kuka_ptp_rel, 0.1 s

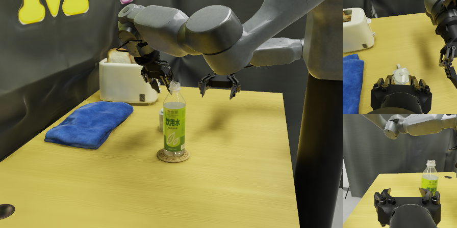R joints 107 -64 -155 99 12 2 -78, 307 0 157, 2 98 -21, 100 -2 0, 83. L joints 6 -66 35 -75 -4 24 70, 480 -57 143, -12 -58 -81, -98 21 0, 46. Camera 194 1084 513, 21 -91 -36, -97 -23 0

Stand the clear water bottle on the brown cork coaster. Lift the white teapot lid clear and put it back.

R: GRIP(84.0)
L: PTP_REL {A1 -0.25, A2 0.07, A3 -0.04, A4 0.05, A5 -0.03, A6 -0.05, A7 0.15}
L: GRIP(50.2)
